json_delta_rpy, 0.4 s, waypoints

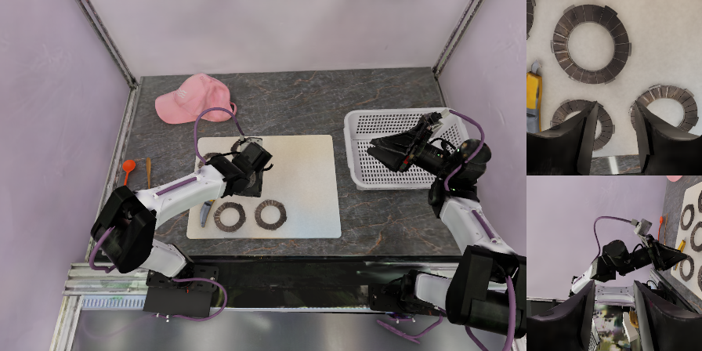R 297 -172 282, 49 87 4, 8 0 -100, 39. L 257 144 74, 48 0 -88, -4 -100 -2, 36. Camera -133 5 945, 44 10 -89, 11 -99 -6

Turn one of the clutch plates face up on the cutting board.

{"right": {"position": {"x": 0.1, "y": 0.3, "z": 0.2}, "grip": 0.49}, "left": {"position": {"x": -53.7, "y": -95.4, "z": 2.8}, "rotation": {"roll": -2.0, "pitch": -3.5, "yaw": -36.1}}}
